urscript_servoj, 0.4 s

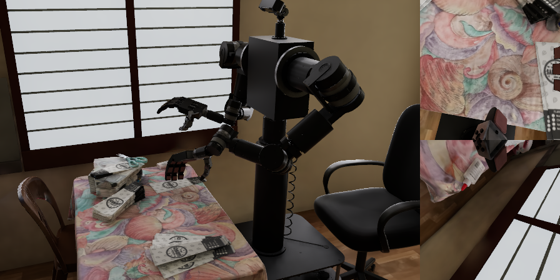R joints 95 -78 -132 -109 -90 86 63, 353 -473 239, 93 1 -38, 1 -100 0, 117, tips -37 84 167, 68 210 227, 65 238 202, 65 258 170. L joints 44 100 143 61 118 41 46, 397 -50 90, -62 -41 -67, -79 36 50, 117, tips -32 -92 163, 53 -217 211, 48 -243 186, 46 -261 153. Camera 947 1677 957, -32 -88 -34, -94 34 0
servoj([1.6595, -1.3663, -2.3117, -1.8952, -1.5786, 1.5068, 1.0953]) # right
rq_move(0) # right
set_thumb([-0.037, 0.084, 0.167]) # right
set_index([0.068, 0.210, 0.227]) # right
set_middle([0.065, 0.238, 0.202]) # right
set_ring([0.065, 0.258, 0.170]) # right
servoj([0.7664, 1.7531, 2.4974, 1.0682, 2.0510, 0.7137, 0.8077]) # left
rq_move(10) # left
set_thumb([-0.032, -0.092, 0.163]) # left
set_index([0.053, -0.217, 0.211]) # left
set_middle([0.048, -0.243, 0.186]) # left
set_ring([0.046, -0.261, 0.153]) # left

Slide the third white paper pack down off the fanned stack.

set_thumb([-0.037, 0.085, 0.167]) # right
set_ring([0.065, 0.257, 0.170]) # right
servoj([0.7684, 1.7481, 2.4961, 1.0744, 2.0507, 0.7162, 0.8075]) # left
rq_move(11) # left
